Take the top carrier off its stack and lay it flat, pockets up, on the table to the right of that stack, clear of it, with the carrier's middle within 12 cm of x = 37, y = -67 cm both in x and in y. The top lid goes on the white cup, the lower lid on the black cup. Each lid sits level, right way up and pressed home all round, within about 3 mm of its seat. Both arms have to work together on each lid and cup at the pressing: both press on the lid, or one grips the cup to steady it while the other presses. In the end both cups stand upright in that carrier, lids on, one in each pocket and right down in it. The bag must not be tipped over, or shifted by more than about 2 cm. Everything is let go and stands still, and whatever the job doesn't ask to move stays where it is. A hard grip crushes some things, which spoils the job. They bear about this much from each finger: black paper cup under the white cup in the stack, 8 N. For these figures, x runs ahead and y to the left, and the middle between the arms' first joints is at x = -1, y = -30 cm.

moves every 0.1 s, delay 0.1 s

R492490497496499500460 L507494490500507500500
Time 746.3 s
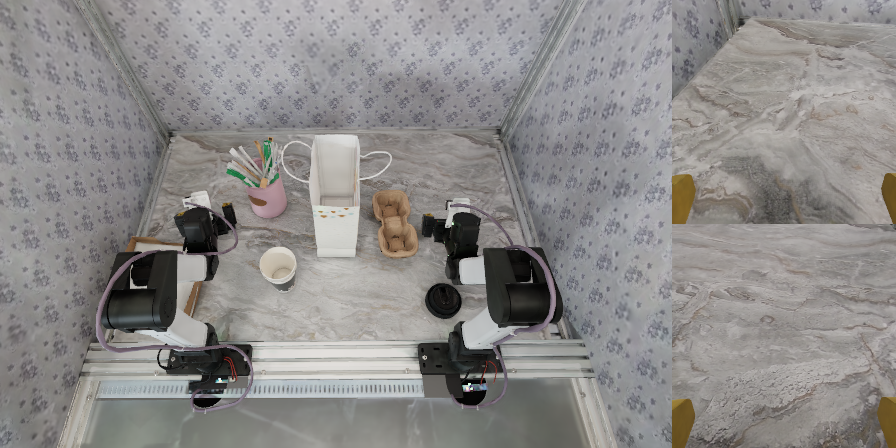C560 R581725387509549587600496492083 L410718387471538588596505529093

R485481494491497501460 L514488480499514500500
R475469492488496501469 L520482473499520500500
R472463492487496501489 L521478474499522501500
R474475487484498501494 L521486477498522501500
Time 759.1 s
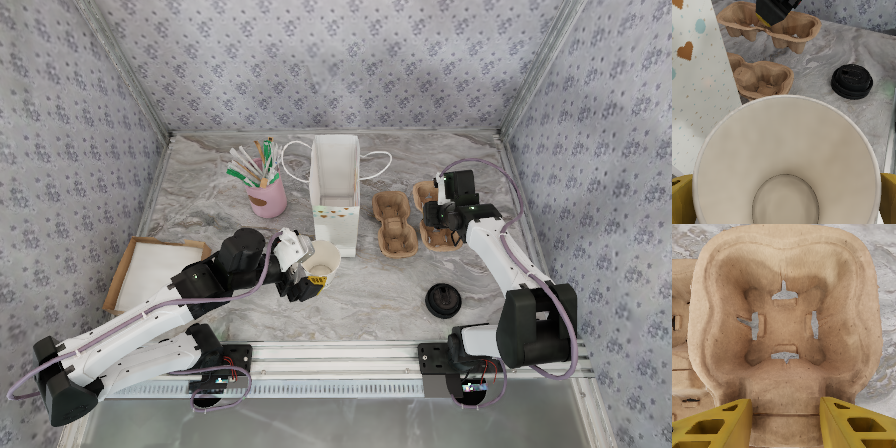C560 R574707379498582557600499504034 L500688334579547539544499410085

R533508482497494501500 L536514508505491495500
R529515481496493501500 L536510506506491493500
R524521481496493502500 L537511505505492493500
R520524481496493502500 L537512503505493493500
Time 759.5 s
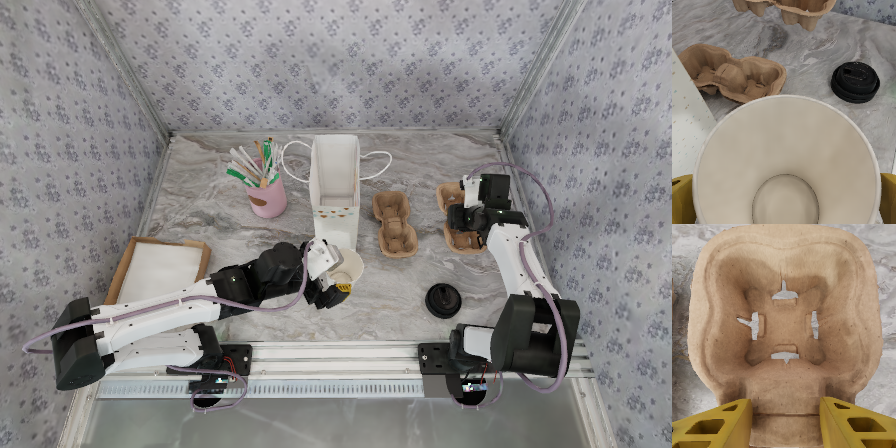C560 R586708376499582557600499504034 L511693333577548542547501412085

R511528486498493502500 L538513503504493493500
R502532492499494502500 L539511503504493493500
R496535496500494502500 L539508502504494492500
R496531500501496502500 L537504503505495491500
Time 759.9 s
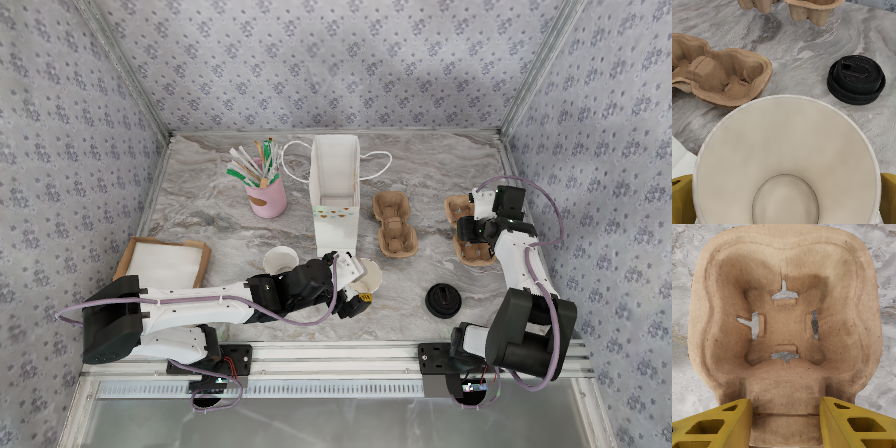C560 R590717372496584554600500508034 L522706331574551544550502413085

R497526502501497501500 L534497504505495489500
R497520503502498501500 L530494504505495488500
R497515502 L523490504505496489500
R497515501 L516492505504497490500
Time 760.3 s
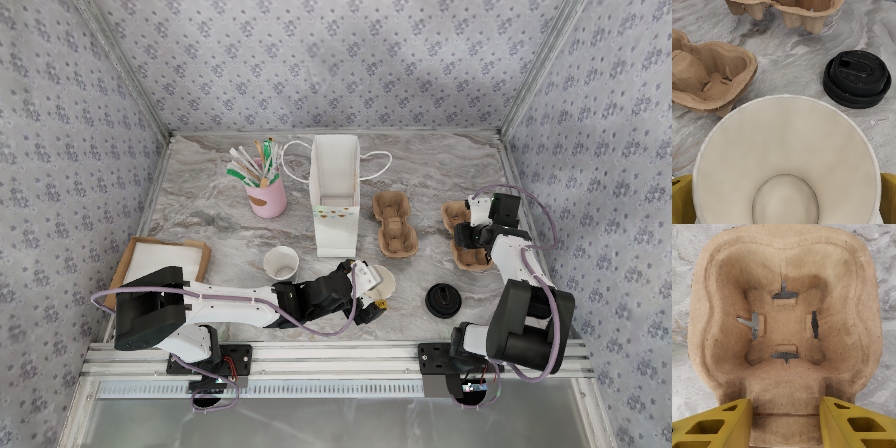C560 R590721373496583555600499508034 L529710331574549546551503414085

R496515500 L511493506504497491500
R496516499 L509497505504497492500
R496516497499498502500 L506500504503498493500
R495515497499498502500 L504502503503498494500
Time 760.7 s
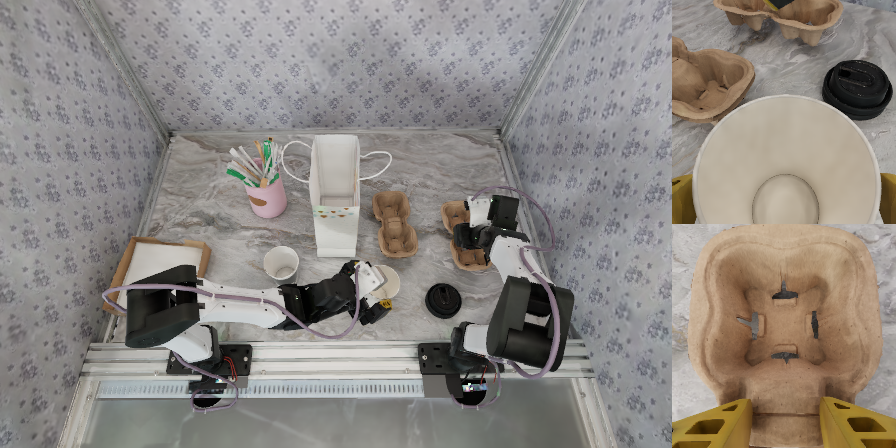C560 R590723373497583556600498509034 L531710332575546547552502415085

R495513497499499503500 L502504501503498495500
R495512497499499503500 L500508501502498496500
R495511497498499503500 L498511500502499497500
R495511496498499503500 L497511500502499498500
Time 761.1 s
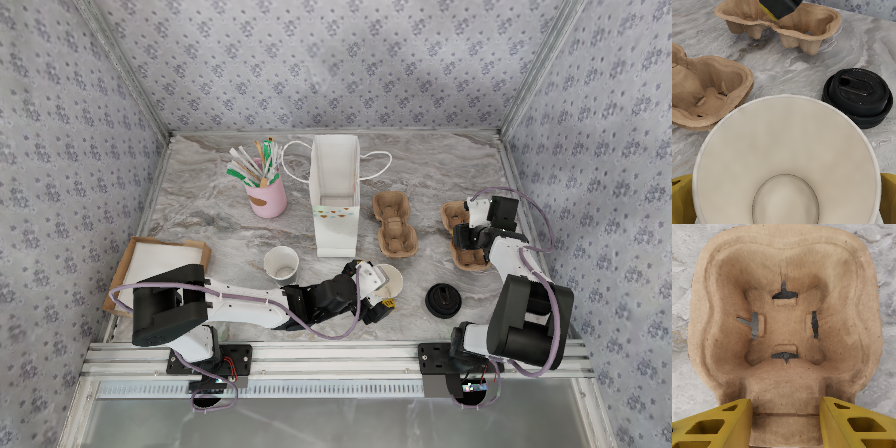C560 R590723374497582556600498509034 L532711332576544548553501415085

R495511496498499503500 L497508500502499498500
R496509496 L498504500502499497500
R498505498 L498504500502499497500
R499502500 L497505500
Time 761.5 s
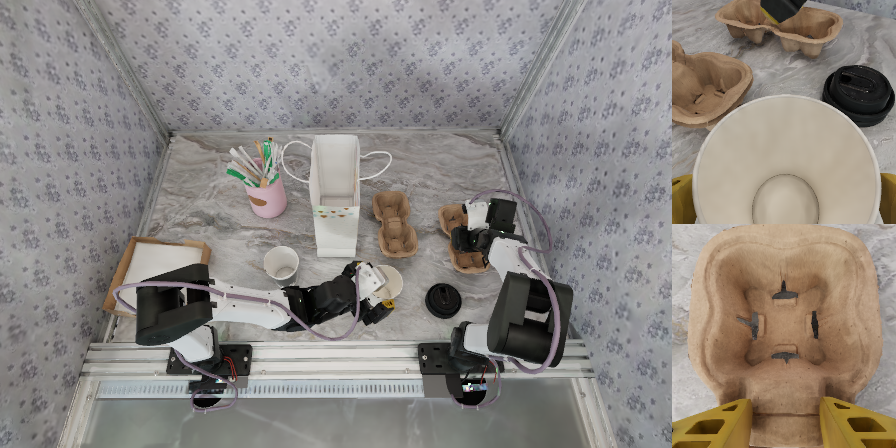C560 R589726372494583555600501510034 L532712332577543548553501415085

L497504500
hold
hold
hold
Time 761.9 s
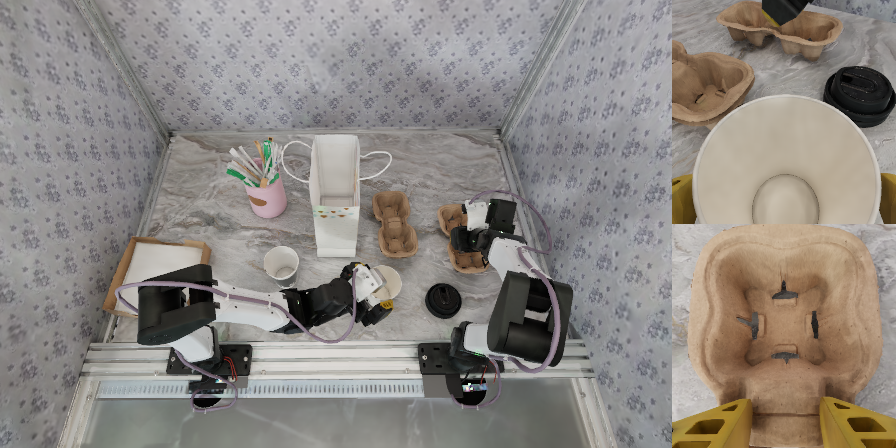C560 R589726373494583555599501510034 L531713332577541549553501415085

hold
hold
hold
R500499499500500500540 L500501500500500501514
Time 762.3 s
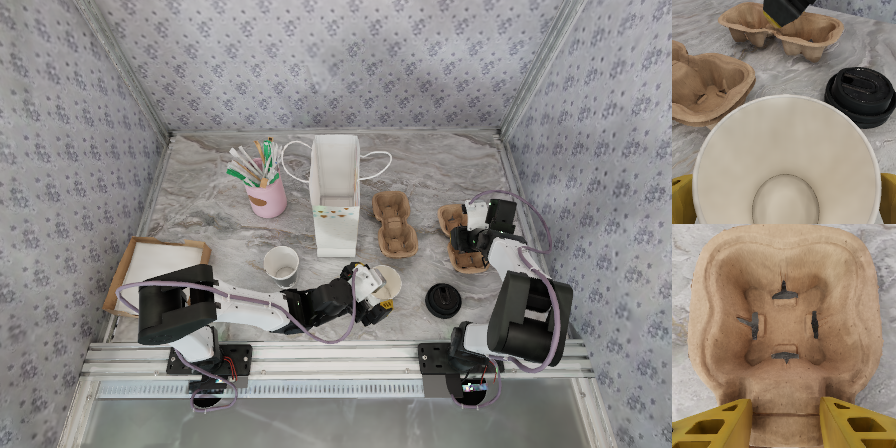C560 R589726373494583555600501510034 L531713332577541549554501416085

R500498499500500500540 L500501500500500501509
R500487498498502500540 L500501500500500501506
R501478495495505500520
R497475486492510501511 L500507499502500498500
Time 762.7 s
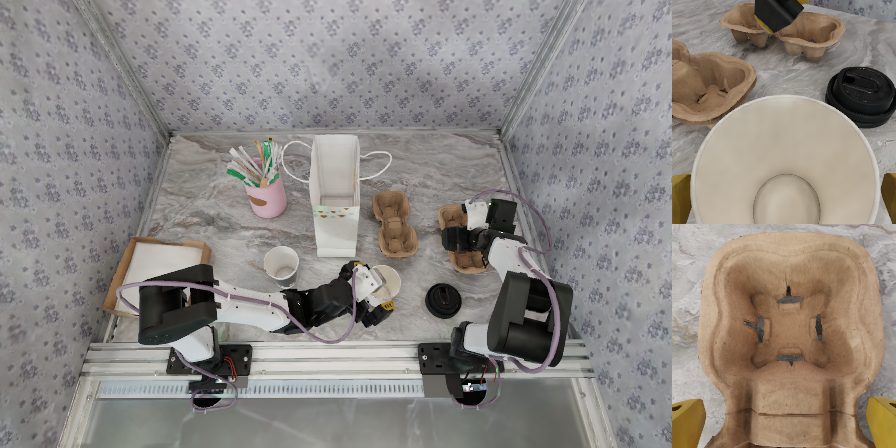C560 R589724373493584554600503509092 L531713333577541550554501416093

R494475479490515502500 L500513500503500495500
R489484466486519503500 L502518501505500492500
R487493459483522503500 L505513503507501488500
R488496456482523503500 L511502506509501484500
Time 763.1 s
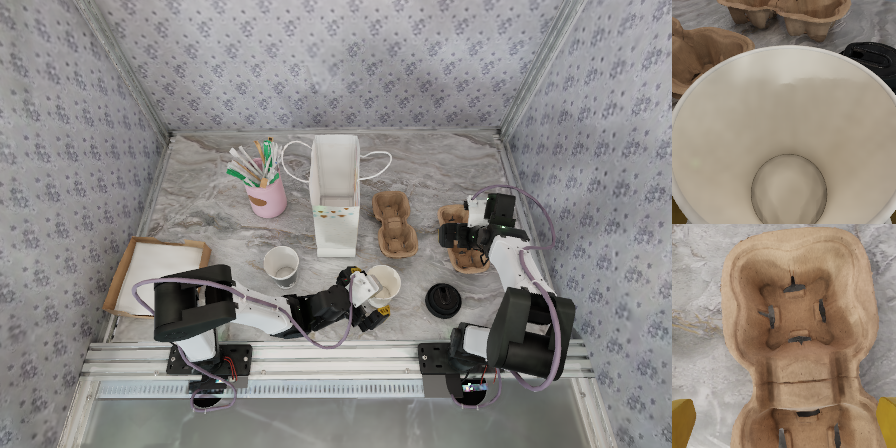C560 R585720367496588548600507497092 L530724332576541550554502416093

R490496455482524503500 L515494508510501481500
R491495454482525503500 L514484507509501483500
R491494454482525502500 L510478506507500486500
R490493454482525502500 L506475505506500489500
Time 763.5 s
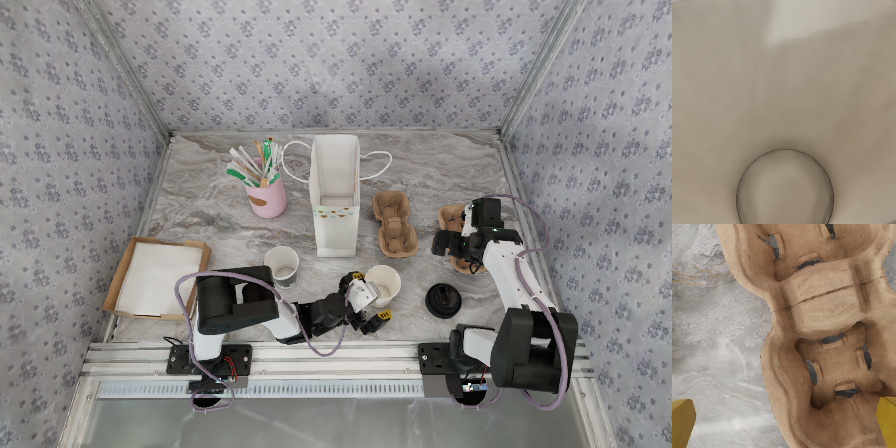C560 R580721355499595531596510473092 L533726333581529551553501415093

R491493454483525501500 L504480505504500493500
R492493453483525501500 L502487504503500496500
R492493453483525501500 L501490503503500497500
R492493453482525501500 L502491502502500497500
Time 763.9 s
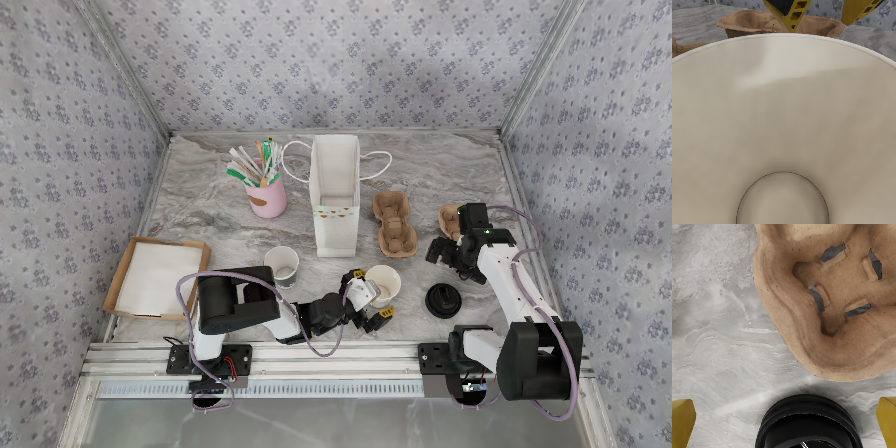C560 R576722345499598519589509455092 L533724333582526552553501415093

R493493456482524500500 L501493502
R497492466486518499500 L501496501
R498494469488516499500 L500498501
R498495471490513499500
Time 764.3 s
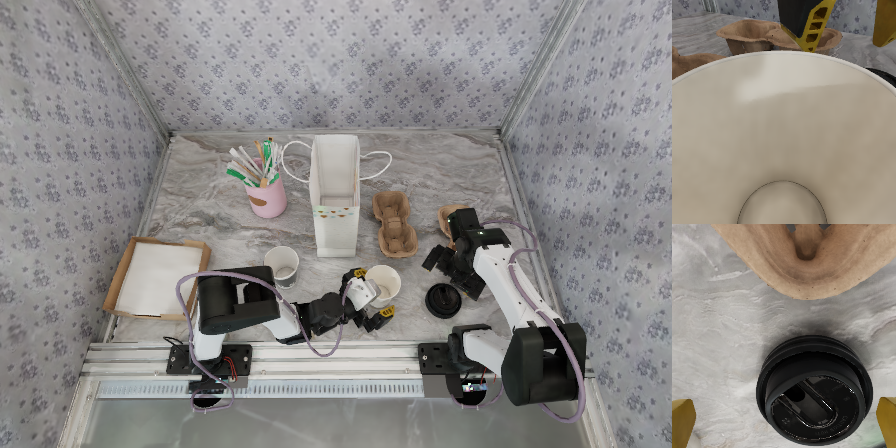C560 R574722337499600506578504437092 L534723333582524552553501415093

R497496473490511499500
R498500476492507499500
R500504479493505498500
R501506481493503498500
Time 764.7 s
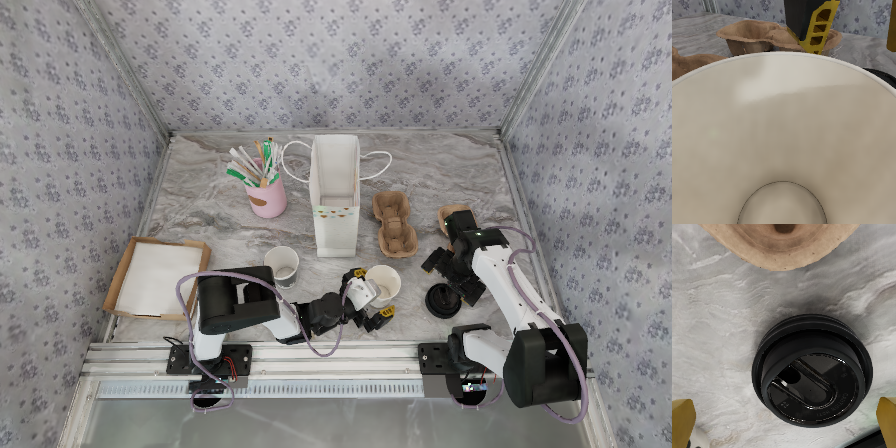C560 R573723334499600502573502432092 L534723333582524552553501415093

R502507483494501498500
R502506487496501498500
R502507489497500498500
R501505491497500498500
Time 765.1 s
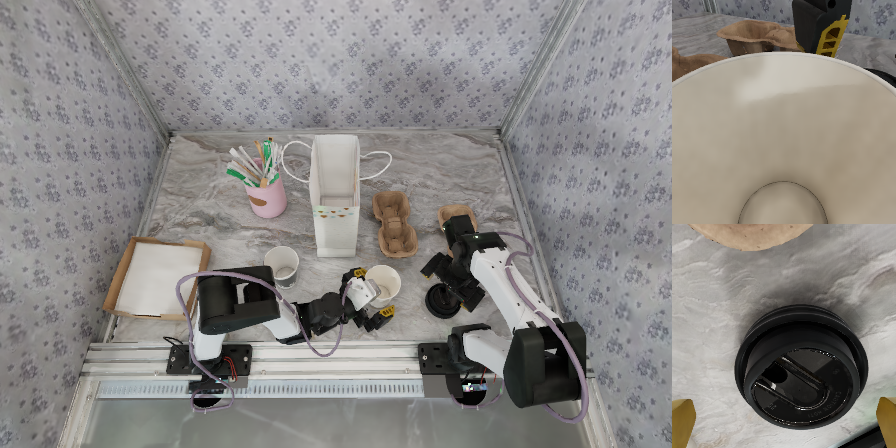C560 R574726332499600500573501431092 L534723333582524552553501415093

R501502492
R501500493
R501500492497500498500
R501500491497500498500
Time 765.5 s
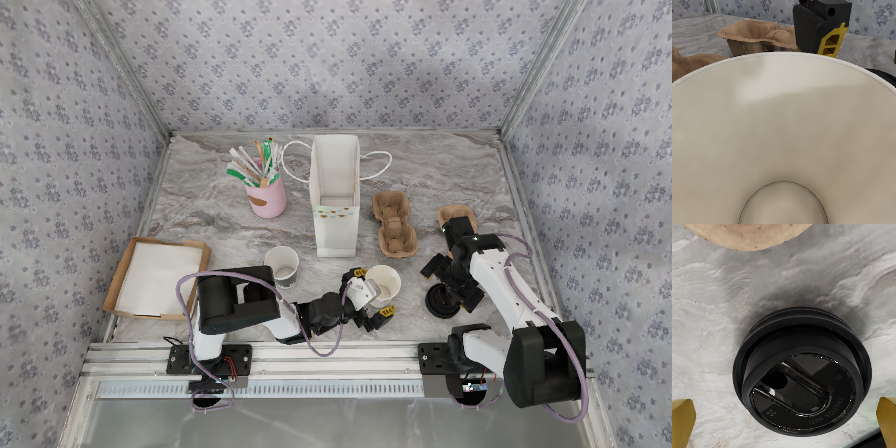C560 R574726333499600501572501431092 L534723333582524552553501415093

R502500491497500498500
R502499491497500498500
R503499492497500498500
R503499492497500498500
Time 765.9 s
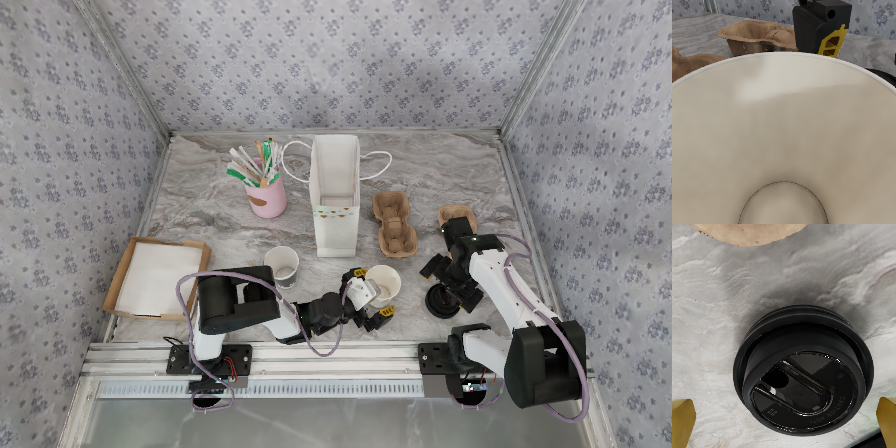C560 R573727332499600500573501431092 L534723333582524552553501415093

R503499493
R503499495
R503499498
R502499499
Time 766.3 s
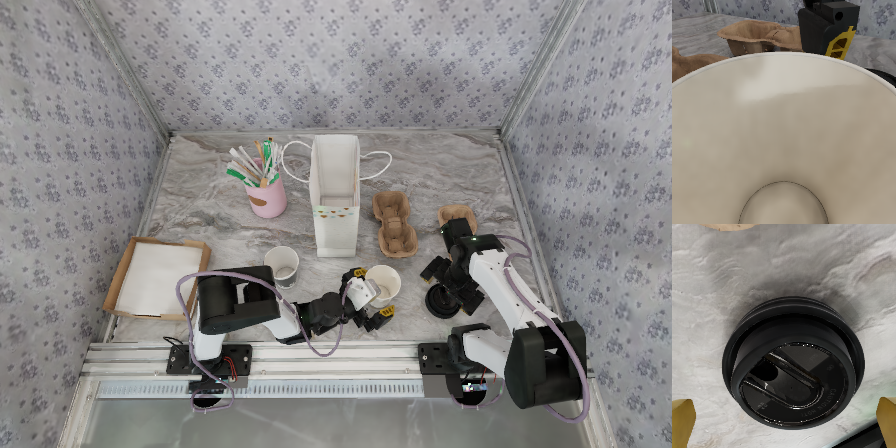C560 R574726330500600497573498431092 L534723333582524552553501415093

hold
hold
hold
hold
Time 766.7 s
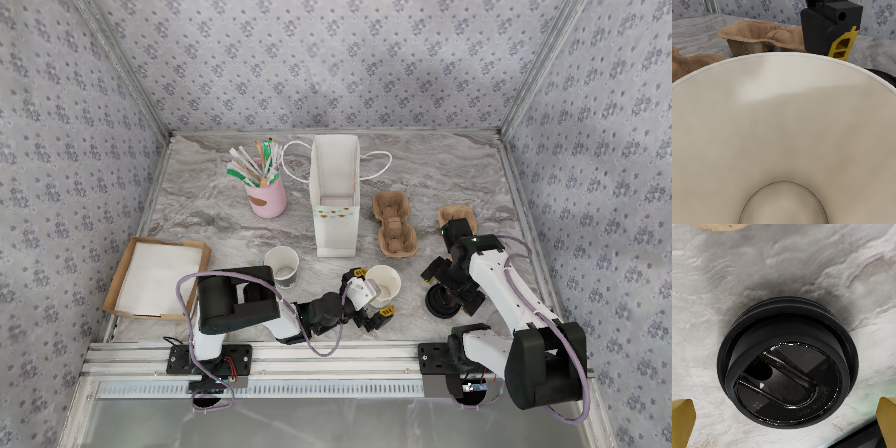C560 R574726330501600497572498431092 L534722334582523552553501415092

R500504500 L499500501500500500495
R500507500 L499500502500500500495
R500510499 L499500502500500501490
R500508502 L499500501500500501490
R499508506503500501500 L499501500500501501490
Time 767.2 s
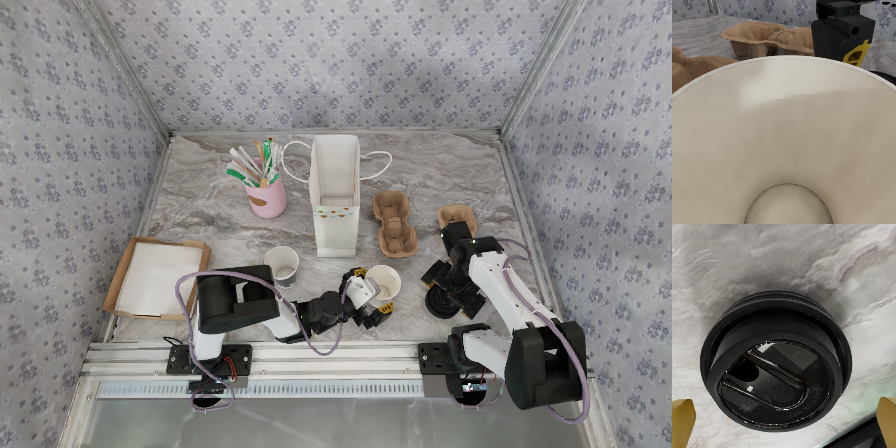C560 R574729327501600494572495431092 L533721334582522553554501416079

R499508509504500501500 L499503499500501501490
R499510509504500501500 L499505499500501502492
R499509510504500501500 L500505498500501502493
R498506510504500501500 L500505498500501502495
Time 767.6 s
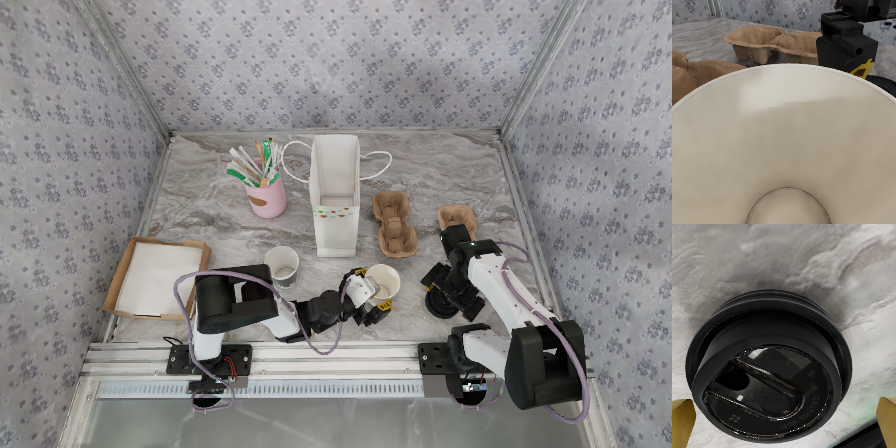C560 R574731327501600494572495431092 L533721335582522553554501416076

R498504510504500501500 L500505498500501502495
R499503509504500501500 L500505498500501502505
R499503508503500501500 L500505498
R499503508503500501500 L500504498
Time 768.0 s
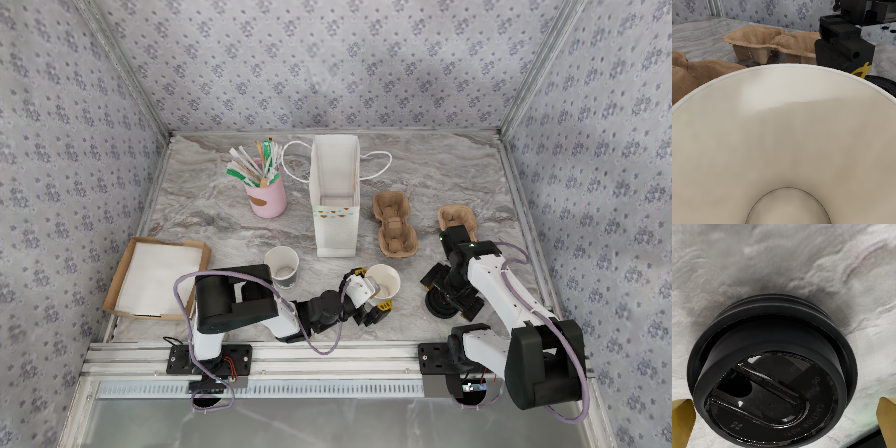C560 R574731328501600496572497431092 L533721335582522553554501416076

R499502507 L499504498
R499502505 L499504499
R499502502 L499504499
L499504499
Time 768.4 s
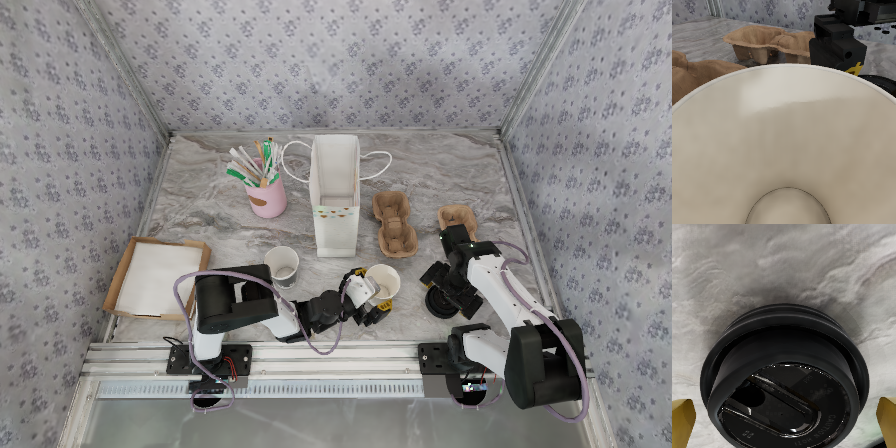C560 R574732330501600498573498431092 L533721335582522553554501416076

L499504499
L499504499
L499504499
L499504499
L499504499
L499503500
L499503500
R500499499499499500495 L499503500
R500499499500499500495 L499503500
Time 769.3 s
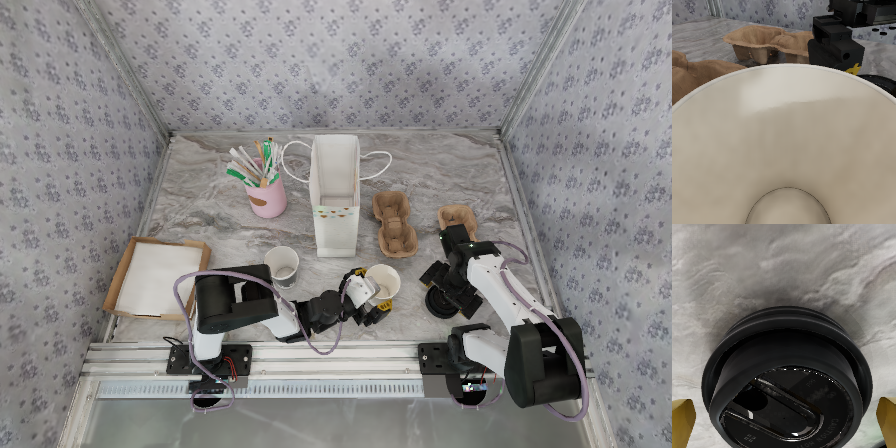C560 R574732330501600498573498431090 L533721335582522553554501416076

R500499499500500500490 L499503500
R500499500500500500490 L499503500
R500499500500500500490 L499503499
R500499499500500500490 L499503499
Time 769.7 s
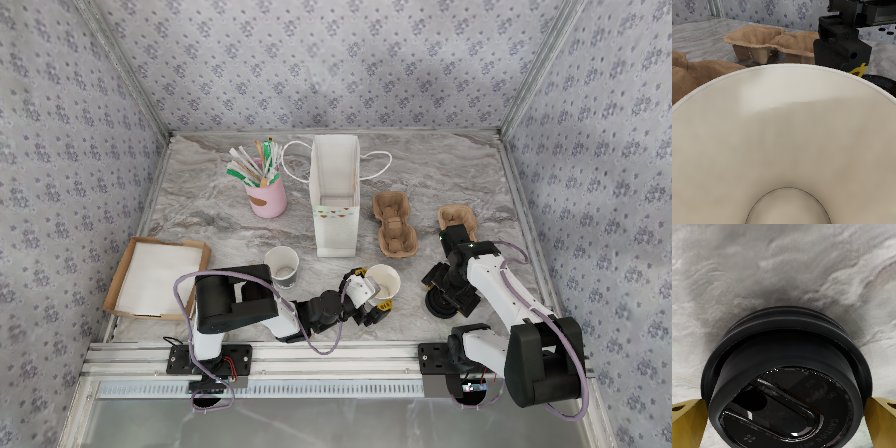C560 R574732330501600498573498431077 L533721335582522553554501416076

R500499500500500500490 L499503500
R500499499500500500490 L499503500
R500493500500500500495 L499503500
R500487500500500500495 L500503499
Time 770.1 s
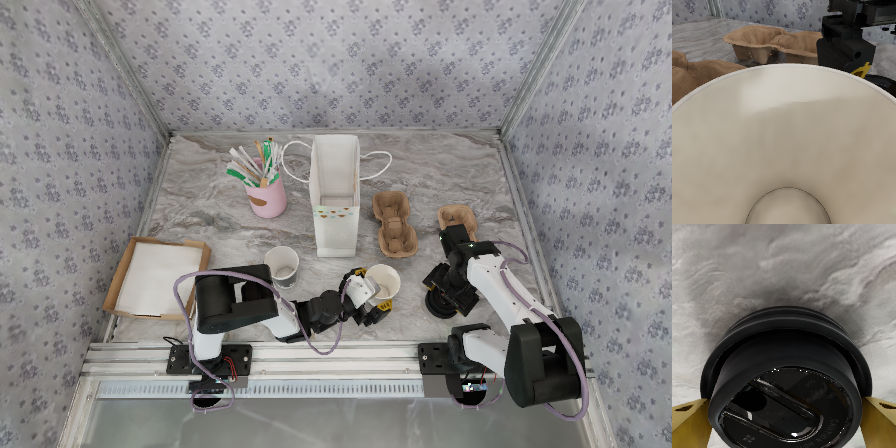C560 R574732329501600498573498431073 L533721335582522553554501416076

R500476500500500500495 L499503500
R500467501501500500505 L499503500
R494456501 L499503500
R489451497 L500503499
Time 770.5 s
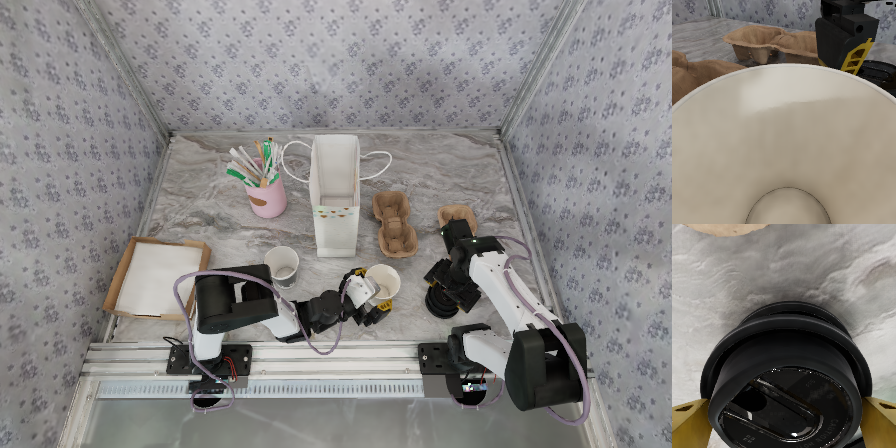C560 R574724331500600500573500431073 L533721335582522553554501416076

R480445496 L500503499
R474443494496502500500 L499503500
R466451490495504499500 L499502501
R461461486494506498500 L499502500
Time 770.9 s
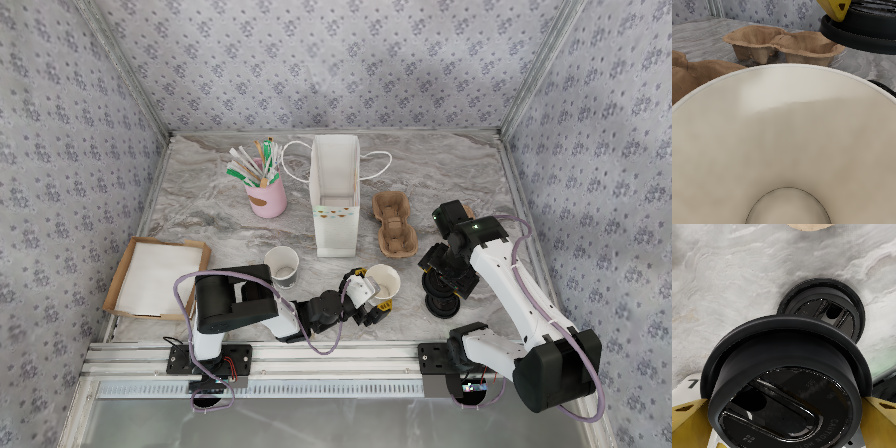C560 R562704333499600503577503437073 L533721335582522553554501416076

R462480482494507498500 L500503500
R469491484495509498500 L500502500
R476499487496510498500 L499502500
R480499492497510498500 L500502499
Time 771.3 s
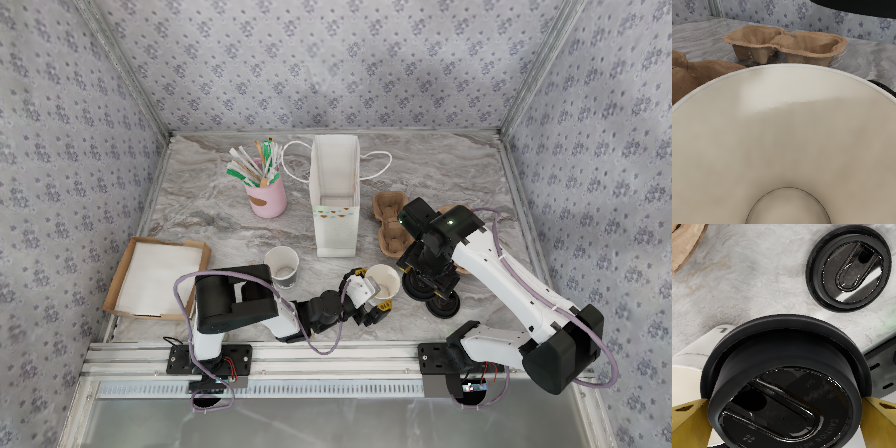C560 R551702328501600499577499437073 L533721335582522553554501416076

R482498495499508499500 L500502500
R484497497500507500500 L499502500
R486497498500506500500 L499502500
R487497500501506501500 L500502500
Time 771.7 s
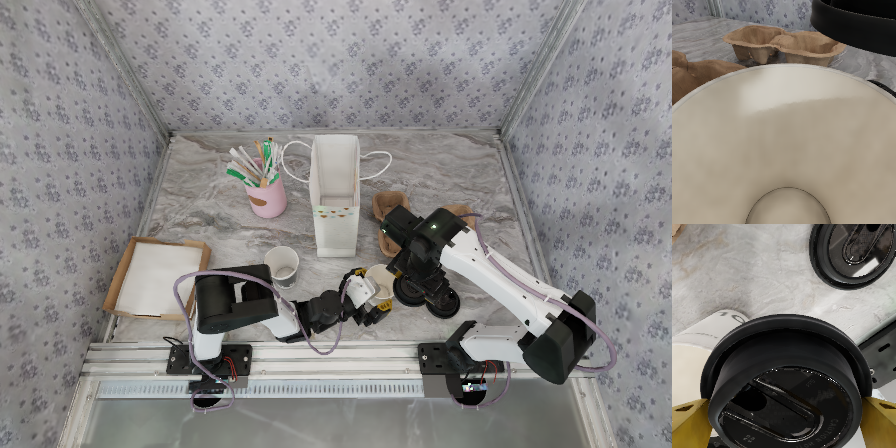C560 R548703327502600497576497435073 L533721335582522553554501416076

R487497501501505501500 L500502500
R486498501501504501500 L500502500
R485498502501504501500 L500502500
R487498503501503501500
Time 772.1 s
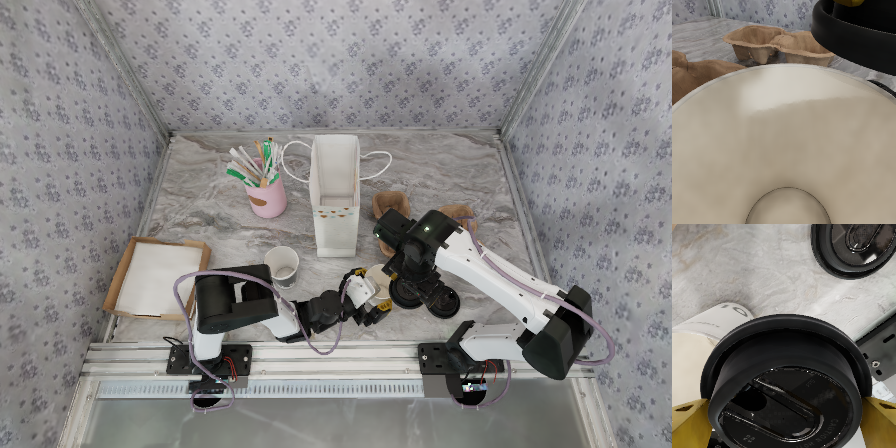C560 R545703325503600496575495434073 L533721335582522553554501416076

R489497504502503502500
R491496504502503502500
R492496504502503502500
R492496505502503502500
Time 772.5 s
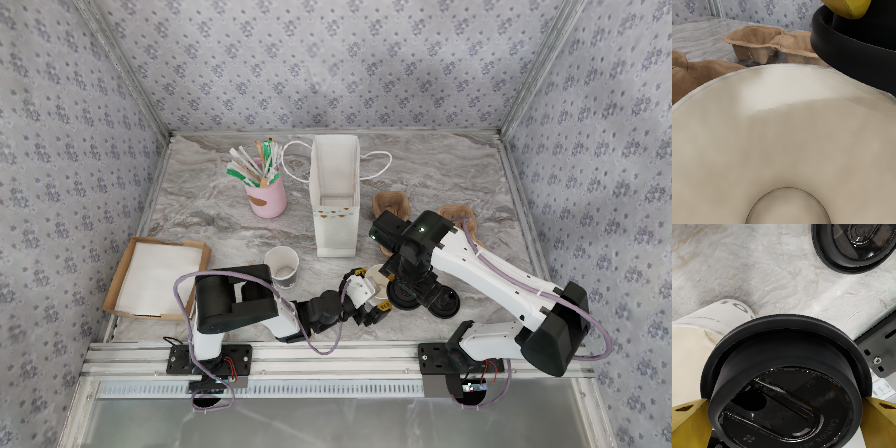C560 R545703325503600496574495433073 L533721335582522553554501416076

R492496505502503502500
R494497504502502502500
R496499502
R498500501
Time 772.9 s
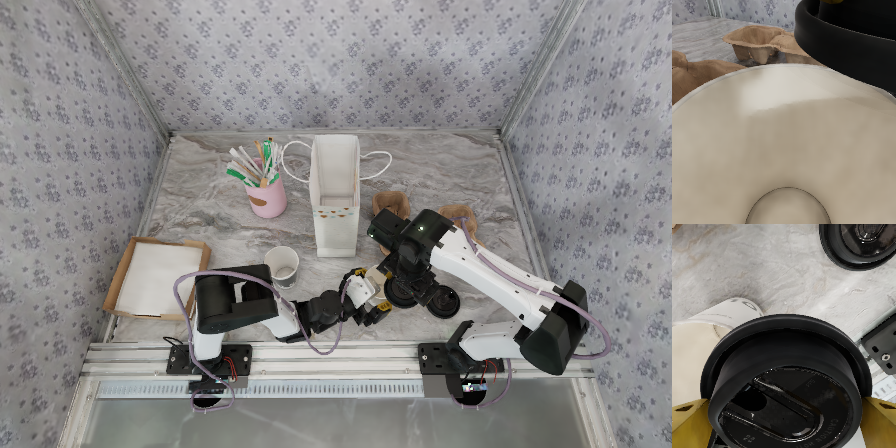C560 R543702326502600498573497431073 L533721335582522553554502416076

hold
hold
hold
hold
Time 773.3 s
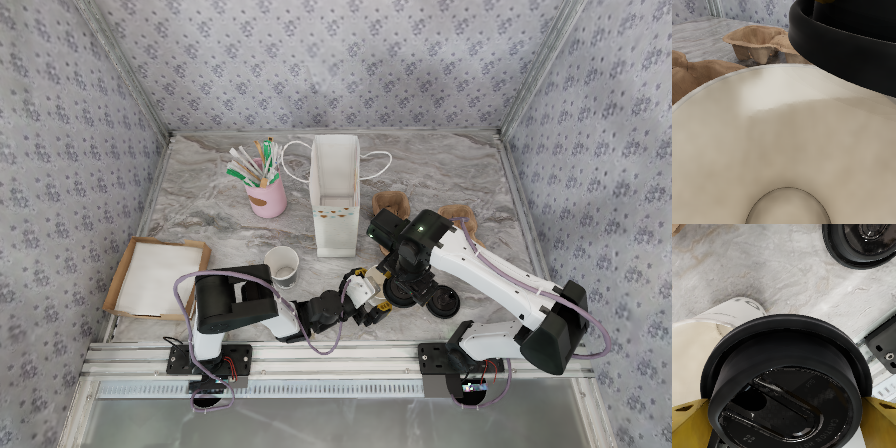C560 R543702326501600498572498431073 L533721335582522553554502416076

R493500506
R487501511
R487501511
R487502510
R488501508
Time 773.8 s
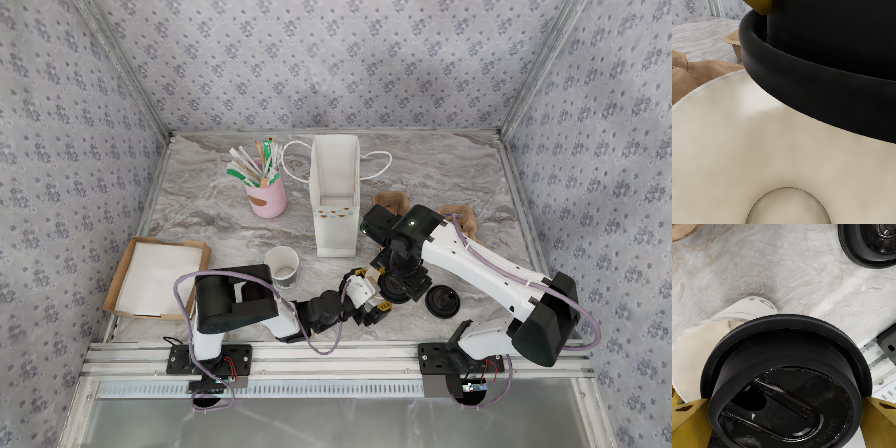C560 R538703330501600498573497431073 L533721335582522553554502416076

R488501508
R491502506
R493502505
R493501505
